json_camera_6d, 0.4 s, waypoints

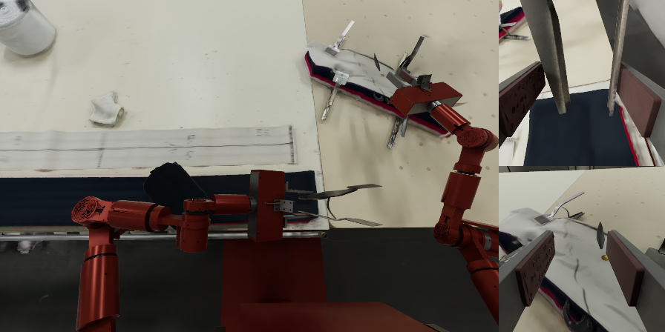R 502 -308 698, -21 -78 58, 98 -18 11, 41. L 156 103 561, 88 8 47, -5 100 -8, 55. Camera 716, 0 -30 -95
{"right": {"position": [0.502, -0.308, 0.698], "rotation": [-0.019, -0.593, -0.805, 0.977, -0.183, 0.111], "gripper": 0.041}, "left": {"position": [0.156, 0.103, 0.561], "rotation": [0.478, -0.044, -0.877, -0.049, 0.996, -0.076], "gripper": 0.055}}

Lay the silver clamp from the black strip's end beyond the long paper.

{"right": {"position": [0.502, -0.308, 0.698], "rotation": [-0.020, -0.593, -0.805, 0.977, -0.183, 0.110], "gripper": 0.042}, "left": {"position": [0.148, 0.055, 0.541], "rotation": [0.525, 0.117, -0.843, -0.040, 0.993, 0.112], "gripper": 0.018}}
